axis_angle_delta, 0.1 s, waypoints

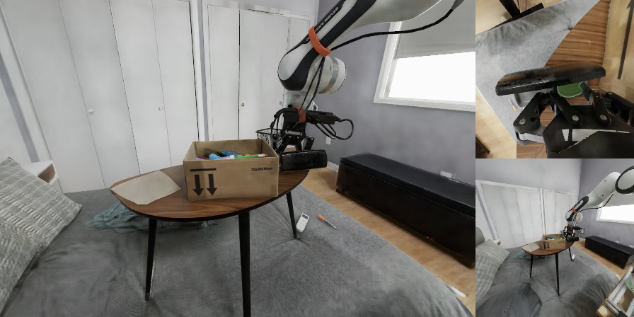R 610 68 22, -1 16 -99, 46 88 13, 56. Camera 121 552 261, 82 -48 -31, -52 -86 -3

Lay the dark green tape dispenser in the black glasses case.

position: -0.6 -1.9 0.5; rotation: -0.71 0.44 0.55 1.7; gripper: 1.5
